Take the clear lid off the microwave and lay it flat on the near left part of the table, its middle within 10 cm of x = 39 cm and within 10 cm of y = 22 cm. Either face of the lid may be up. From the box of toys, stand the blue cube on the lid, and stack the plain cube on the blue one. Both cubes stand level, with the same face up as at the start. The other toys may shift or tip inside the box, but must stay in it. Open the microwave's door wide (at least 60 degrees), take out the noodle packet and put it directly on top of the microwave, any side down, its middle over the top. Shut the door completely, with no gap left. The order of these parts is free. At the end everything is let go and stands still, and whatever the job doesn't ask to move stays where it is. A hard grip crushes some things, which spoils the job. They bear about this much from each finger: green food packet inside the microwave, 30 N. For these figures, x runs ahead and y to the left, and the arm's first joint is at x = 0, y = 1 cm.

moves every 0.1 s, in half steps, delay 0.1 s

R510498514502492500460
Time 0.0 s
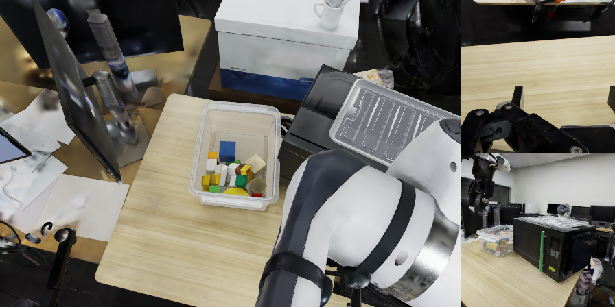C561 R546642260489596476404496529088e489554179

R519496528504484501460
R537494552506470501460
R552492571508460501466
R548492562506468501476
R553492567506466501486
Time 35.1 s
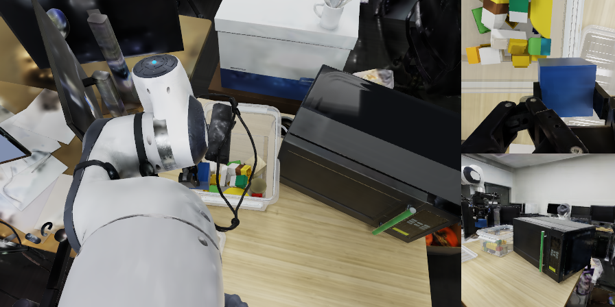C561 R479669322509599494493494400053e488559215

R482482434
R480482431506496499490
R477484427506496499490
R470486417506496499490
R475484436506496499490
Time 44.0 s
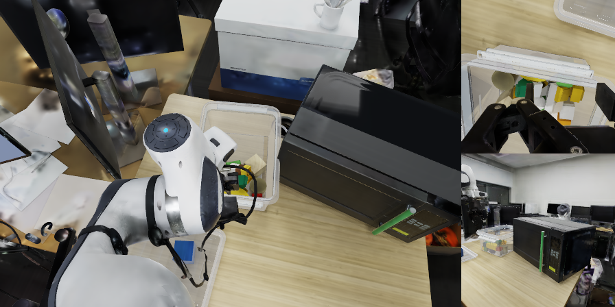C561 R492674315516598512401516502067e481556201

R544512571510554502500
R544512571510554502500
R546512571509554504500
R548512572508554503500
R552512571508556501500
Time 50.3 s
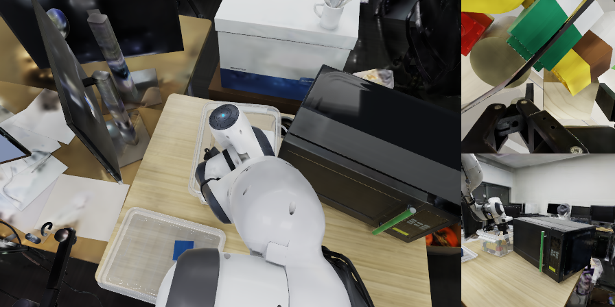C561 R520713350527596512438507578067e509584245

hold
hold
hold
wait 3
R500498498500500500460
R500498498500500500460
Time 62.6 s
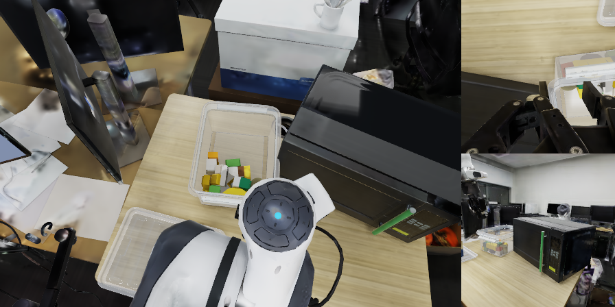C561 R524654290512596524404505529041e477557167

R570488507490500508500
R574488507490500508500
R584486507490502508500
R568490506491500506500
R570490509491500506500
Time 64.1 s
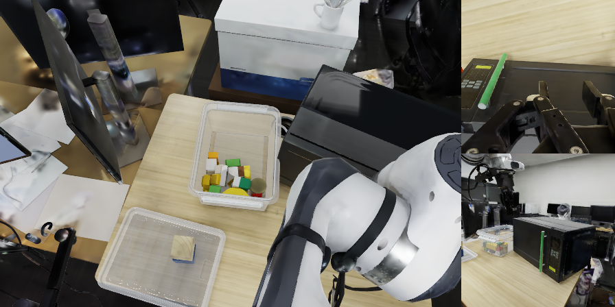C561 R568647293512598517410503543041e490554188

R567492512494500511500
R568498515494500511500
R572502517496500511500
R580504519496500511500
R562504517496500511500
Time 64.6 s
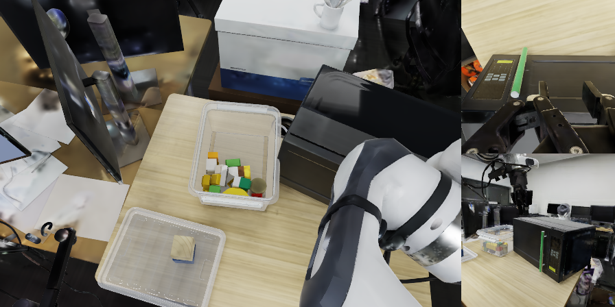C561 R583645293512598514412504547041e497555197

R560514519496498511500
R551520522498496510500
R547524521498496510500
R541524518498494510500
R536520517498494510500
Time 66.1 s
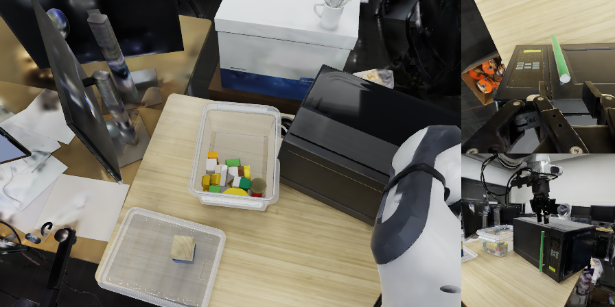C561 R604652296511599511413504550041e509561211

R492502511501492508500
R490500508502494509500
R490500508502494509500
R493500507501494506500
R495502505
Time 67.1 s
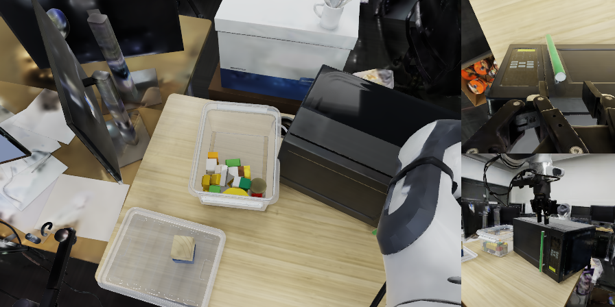C561 R603653297507599512412500547041e510561212

hold
R500512500
R500526500
R500542502
R501552504
R503556507
R503556507
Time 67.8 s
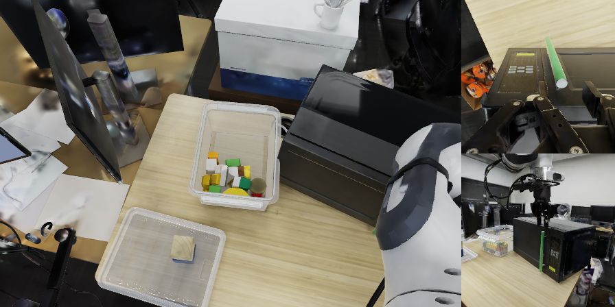C561 R603658297505599511412500547041e512562214

R503552507
R501548506
R499532504
R499518504
R497508504505500497460
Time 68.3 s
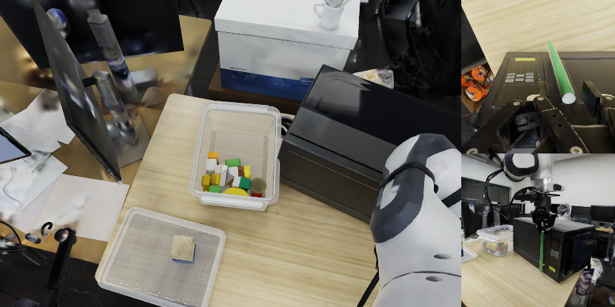C561 R604666298505599510412500547041e513564217

R497502504505500497460
R497502504505500497461
R497502504505500497471
R500502500503500496481
R503502496503500496485
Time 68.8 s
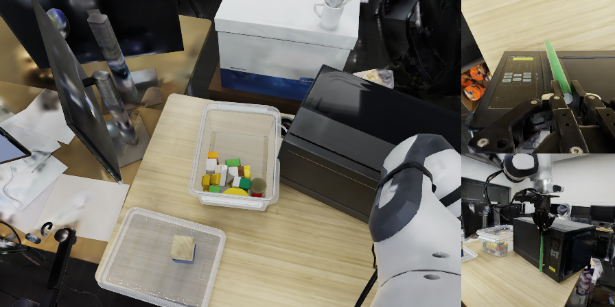C561 R603666299505599511412499547015e513564217

R503502496503500496485
R503502496503500496485
R503502496
R503502496
R503502496
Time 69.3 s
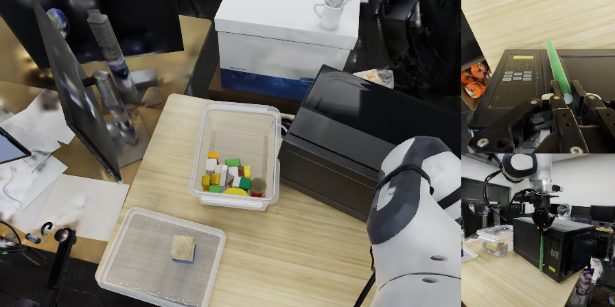C561 R603666299506599512412500547016e513564216

R503502496
R491502480500506500490
R478502463498514500490
R463502446498522502490
R446502427495530503490
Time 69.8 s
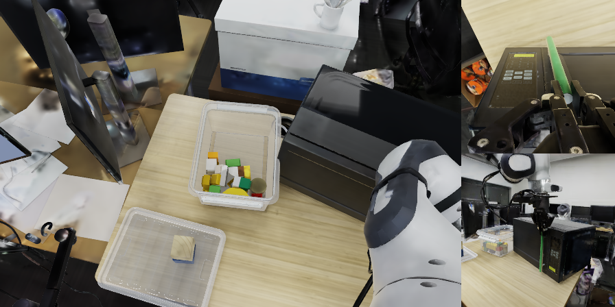C561 R603666299509599514413501549016e512563215

R426502407493534505490
R405502387490538508490
R398500382490536510490
R387500382490536510490
R391500397492536509490
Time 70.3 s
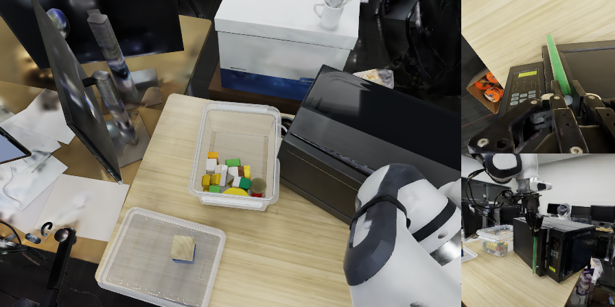C561 R595666289512598514424500565015e505559206

R400500413493534505490
R402500423493534503490
R401500429495536503490
R404500436496534501490
R399500439496536501490
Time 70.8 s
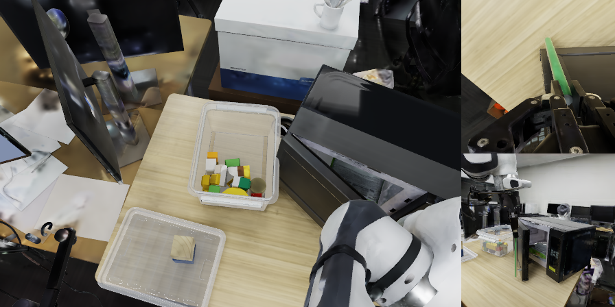C561 R580666276512599510439499579015e495555192

R397500442496536501490
R398500449496536501490
R395500452496536501490
R392500458496538501490
R393500460494536501490
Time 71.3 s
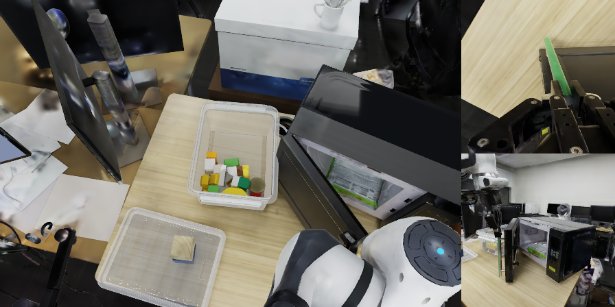C561 R564666269513599509457498590015e485554180

R390500466494536501490
R387500471493538503490
R391500476493536503490
R388500481495536503490
R387500485495538503490
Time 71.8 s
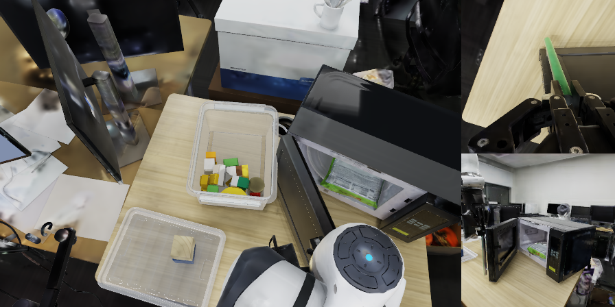C561 R547666265515599505477498597015e474557171

R388500490495538503490
R385500495495538503490
R384500499497538504490
R394500503497536504490
R406500505497532504490
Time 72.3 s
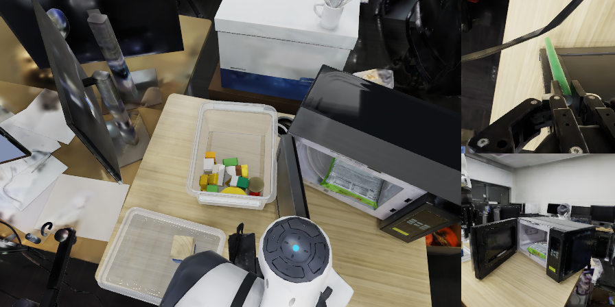C561 R530666264516599502498498600015e466560164

R416500505497528504490
R438500503495520505490
R457500500495514505490
R472500497495508505525
R476500496495508505525
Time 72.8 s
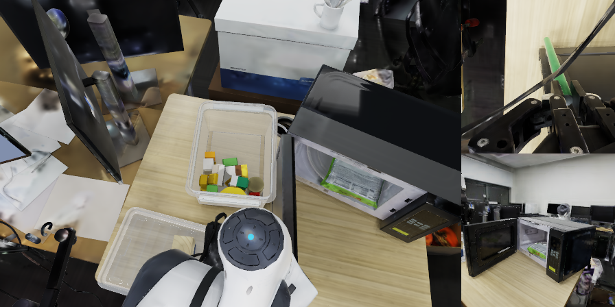C561 R520666266516599501509498600015e463562162

R476500496495506505524
R478496498495506503515
R484492499495504503506
R490490500
R495490503
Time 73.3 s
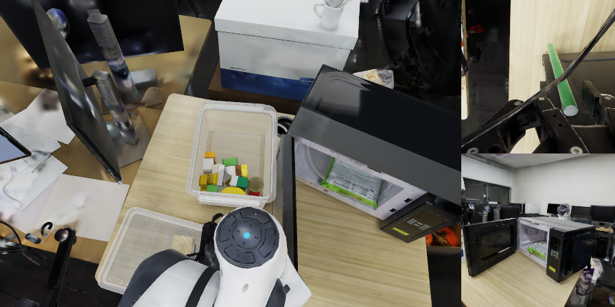C561 R518668265514599499511500599040e464562161

R499492504
R502496502
R502498502
hold
hold
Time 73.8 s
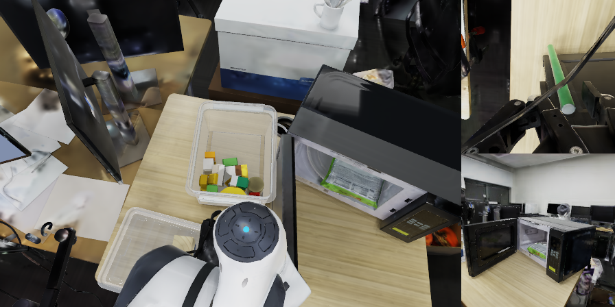C561 R517666265514599498512500599040e464562161

R498478500
R496456499
R496414499
R500382500
R532400494504496501500
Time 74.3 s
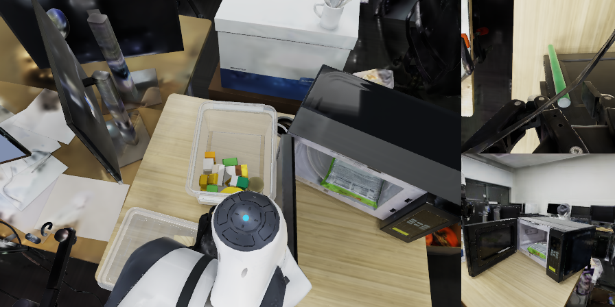C561 R516660266513599496512502599040e464562161

R566430486504492501500e507504483
R591464478502488502500
R606490475499488504500
R610502477497486504500
R613506484497486504500
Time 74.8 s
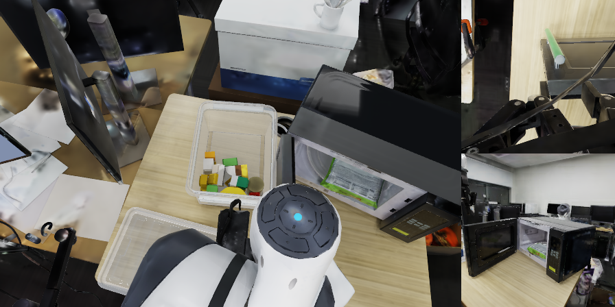C561 R526649264510599499509500600040e465562159

R587506492498488500500
R590508496500486500500
R594508497500486498500
R607508493502484500500
R589508494500488498500
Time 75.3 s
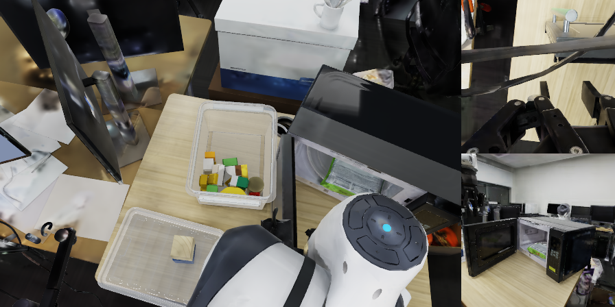C561 R540650261506600499504501600040e469559164

R592508495500486498500
R597510493500486498500
R609510492500484498500
R589508492500488498500
R593510493500488498500
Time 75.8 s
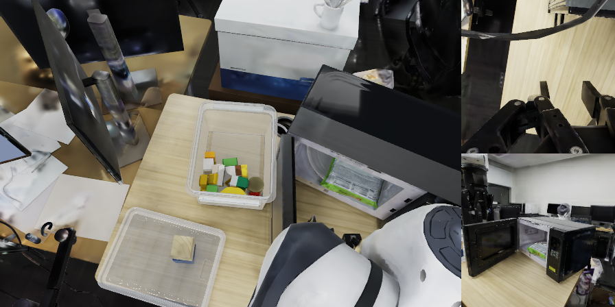C561 R554651260503600500499500600040e476556171

R597510493500486498500
R610510490500484498500
R591510490498486498500
R587510490498488498500
R581510492498488498500
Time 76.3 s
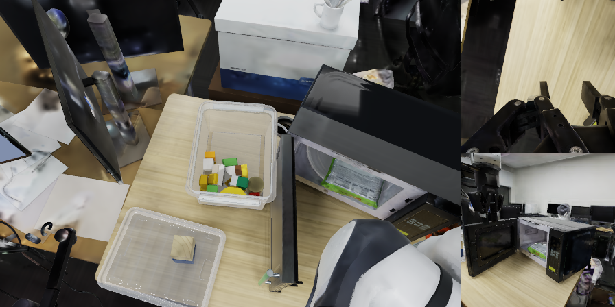C561 R568652258501600500494500600040e483555177

R576508494498488498500
R570508493500488498500
R562506493500490498500
R548506495500492498500
R542504495500492498500
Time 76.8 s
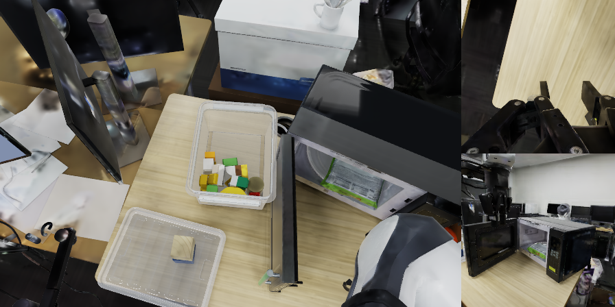C561 R578653257500600499490501600040e489554183

R535504496500492498500
R536504494502492498500
R534504494502494498500
R534504492502494498500
R532504494502494498500
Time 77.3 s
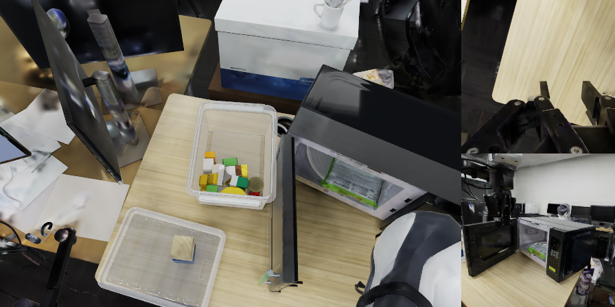C561 R582653257500600499489501599040e491554185

R525504496502494498500
R521504498
R516502499
R515502497
R513502496
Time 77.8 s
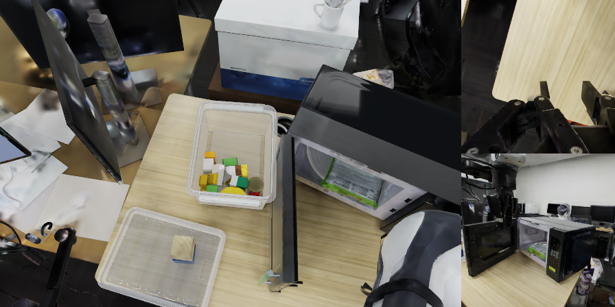C561 R584653256500600499488501599040e493554186

R511502496
R511502496
R508502499
R506502501
R504502503
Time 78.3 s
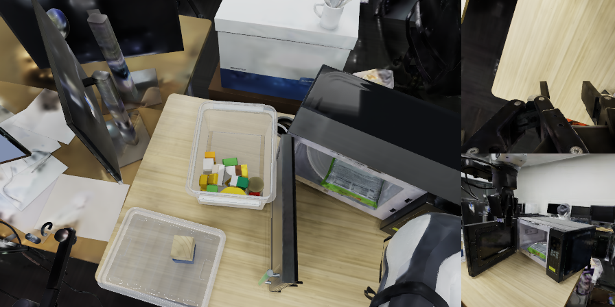C561 R586653256500600500486500599040e493554186

hold
hold
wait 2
R496502501e500500500
R493506507502502502500e502500502
R485510514505504507500e503500505
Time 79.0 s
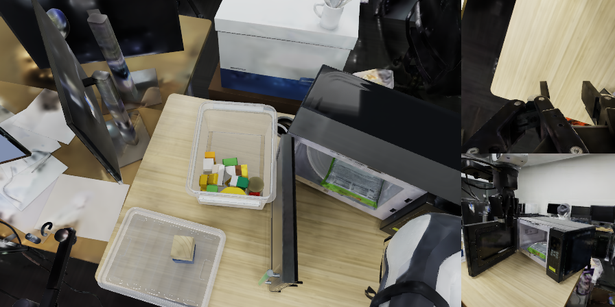C561 R586653256500600500486500599040e493554187

R478518520508504512500e504500509
R468524529510506514500e506500513
R463530536511508518500e509502518
R456536543512510521500e511502520
R451540548516512523500e512502523
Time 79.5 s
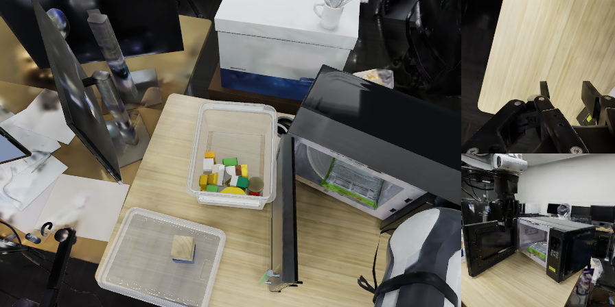C561 R582656261492599507490492599040e494554189

R446542553519514528500e514502525
R444542559521518530500e515504527
R444540563523520531500e517504528
R443540569524522533500e519504530
R442538573524524533500e521506530
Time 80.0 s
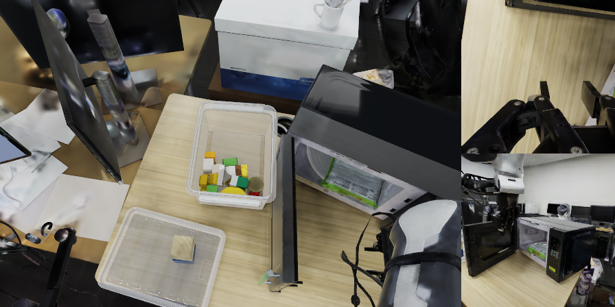C561 R572663273474594524504477597040e498555194

R446536575526528535500e523508531
R449534576526530537500e525508531
R455532577528534538500e529510532
R462530576528536538500e529510530
R470526576528538538500e531512530
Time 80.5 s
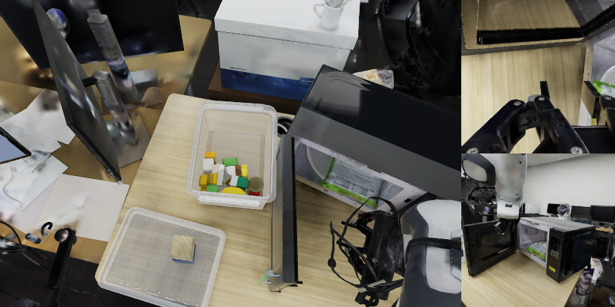C561 R562669289460578548530462587040e503556200

R476524575528540538500e531512528
R485522572528544538500e534514527
R494522568526546537500e536514525
R503522562526548537500e536516523
R510522555524548537500e537516521
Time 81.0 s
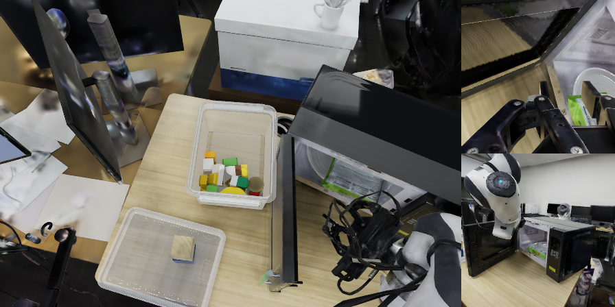C561 R561672304462555574562457565040e509559205

R518524548522548537500e537518519
R523526541520550536500e538518517
R528528534518550536500e536518517
R532530526516550533500e534518514
R533532518514550533500e532518512
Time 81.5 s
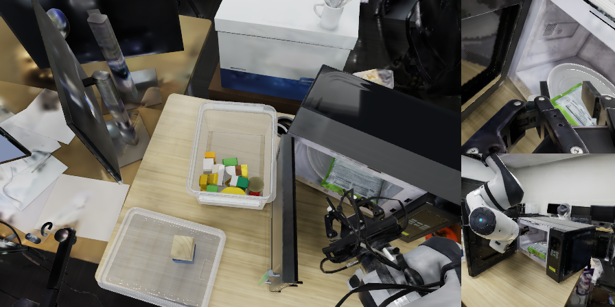C561 R567676313480535592588466532040e517563209

R535534510513548531500e531518510
R534536504511546530500e531516508
R533538498509544528500e530516505
R529538495507542528500e528516505
R526538491506540525500e524514504
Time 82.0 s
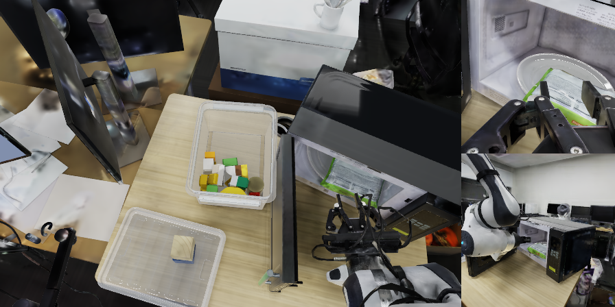C561 R576683315507524597598481498040e523566211

R520536489506536525500e522512502
R517534487504532523500e518512501
R513532486502528521500e516510501
R508528487501524516500e512508500
R504522491501518514500e511506498
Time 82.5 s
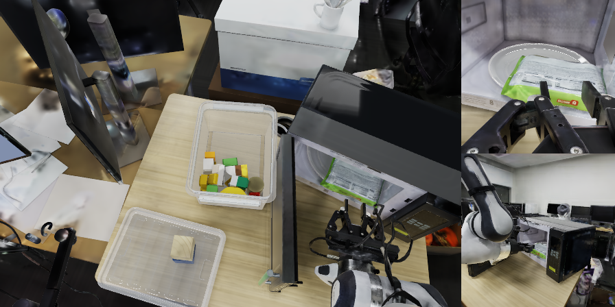C561 R583689312527523593596494473040e528569212

R497516493500514512500e507502497
R493510495501508508500e502500498
R488504498501504506500e498498498
R486500499
R486498501
